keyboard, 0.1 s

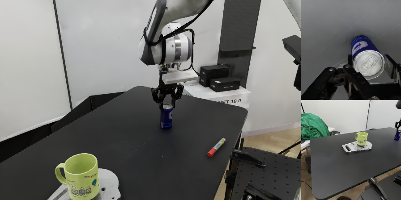R 72 437 882, 0 100 0, -92 0 -39, 52. Camera 540, 0 42 91, 100 0 0

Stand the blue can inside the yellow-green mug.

> r13 x41
